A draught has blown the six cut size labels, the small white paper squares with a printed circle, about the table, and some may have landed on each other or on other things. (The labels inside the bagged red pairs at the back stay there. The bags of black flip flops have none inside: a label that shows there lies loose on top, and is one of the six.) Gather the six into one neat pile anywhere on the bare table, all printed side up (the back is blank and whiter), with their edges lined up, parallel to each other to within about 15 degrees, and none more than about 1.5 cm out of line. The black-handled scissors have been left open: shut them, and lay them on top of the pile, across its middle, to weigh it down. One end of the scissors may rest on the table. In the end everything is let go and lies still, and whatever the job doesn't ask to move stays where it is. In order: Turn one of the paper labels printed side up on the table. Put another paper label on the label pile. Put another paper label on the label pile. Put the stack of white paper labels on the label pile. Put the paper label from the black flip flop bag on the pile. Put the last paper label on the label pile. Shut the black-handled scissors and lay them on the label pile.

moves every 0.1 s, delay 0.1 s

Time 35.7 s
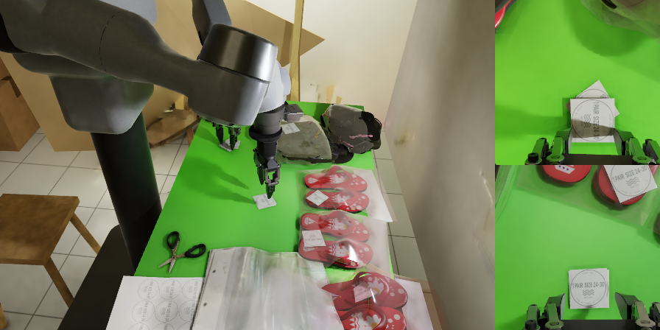C540 R512683435500600500531500405056e494562358 L484690494499600500576501435047e459581574

L502482499
L501484499
L501490500e495500502
L501496500e495502501
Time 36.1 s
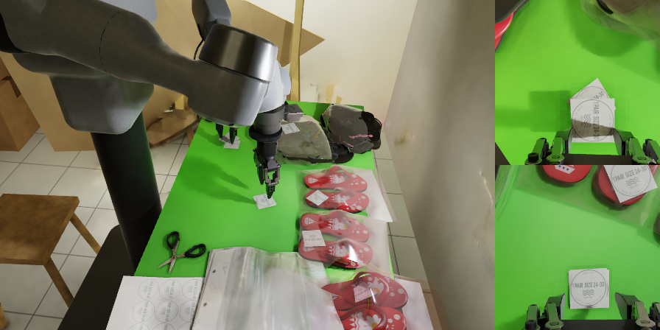C540 R512683435500600500531500405056e494562358 L484684493499600500576501435047e458579575

hold
hold
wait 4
R494499496500498500509
R489497491500495500509
